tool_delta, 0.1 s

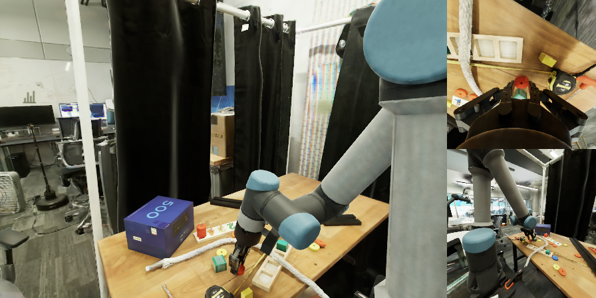R 34 490 541, -22 97 13, -52 0 -85, 33. Camera 541, 0 25 97, 100 2 0

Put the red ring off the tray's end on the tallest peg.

R493499482500499500492
